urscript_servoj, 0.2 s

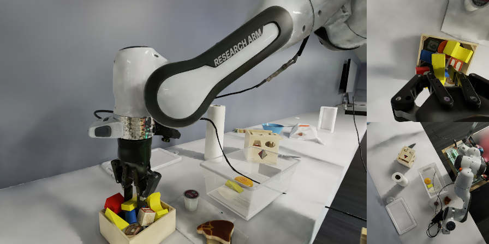R joints 25 21 18 -106 -13 129 -57, 500 414 89, 7 0 -100, -95 -30 -7, 38. Camera 135 594 359, 72 -67 -19, -67 -74 3
servoj([0.4288, 0.3587, 0.3081, -1.8449, -0.2353, 2.2447, -1.0021])
rq_move(144)

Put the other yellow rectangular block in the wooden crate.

servoj([0.4269, 0.3257, 0.3135, -1.8171, -0.2149, 2.1849, -1.0020])
rq_move(145)
